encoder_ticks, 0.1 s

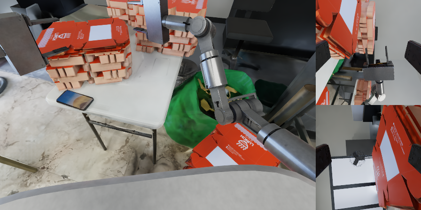R joints 162 -100 -93 -56 40 55 59, 782 14 304, 73 67 -14, -10 -10 -99, 94. L joints -133 -39 139 -123 -30 28 -125, 641 287 302, 74 -66 -14, 10 -10 99, 94. Torso joints 27. Base. Head -6 50. Camera 60 -9 564, 63 -7 -77, -11 -99 0
3890,906,987,1416,2500,2671,2721,94,537,1604,3634,654,1703,2367,629,94,27,0,0,2048,1980,2617

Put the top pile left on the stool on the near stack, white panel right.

done
